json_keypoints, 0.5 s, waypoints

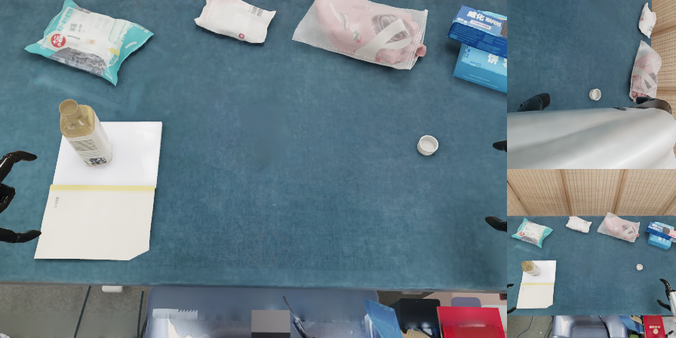R 305 -333 211, 52 44 -73, 79 8 61, 102, tips -14 70 140, -23 156 139, -30 75 97, -42 82 78, -56 78 66. L 262 366 189, 40 -62 -68, 88 5 47, 103, tips 8 66 140, 19 158 139, 26 80 93, 40 85 77, 55 82 65. Camera 22 16 845, 42 2 -91, 4 -100 0
{"right": {"points": [242.4, -386.0, 298.6, 257.5, -338.2, 173.6, 353.2, -328.4, 248.4], "thumb": [-14.2, 70.3, 139.7], "index": [-23.1, 155.8, 139.2], "middle": [-29.6, 75.1, 97.4], "ring": [-41.8, 81.9, 77.7], "little": [-56.4, 78.0, 66.2]}, "left": {"points": [214.3, 439.9, 270.6, 316.3, 368.7, 218.5, 208.2, 362.5, 160.3], "thumb": [8.3, 66.4, 140.5], "index": [18.8, 157.7, 138.7], "middle": [26.5, 79.7, 92.6], "ring": [40.2, 85.1, 76.5], "little": [55.0, 81.8, 64.6]}}

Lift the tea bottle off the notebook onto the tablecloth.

{"right": {"points": [312.6, -371.3, 279.1, 312.4, -341.7, 150.9, 404.7, -317.9, 201.8], "thumb": [-13.6, 75.4, 136.8], "index": [-23.6, 149.9, 140.8]}, "left": {"points": [269.0, 470.5, 248.9, 366.1, 394.6, 194.3, 252.5, 381.5, 149.0]}}
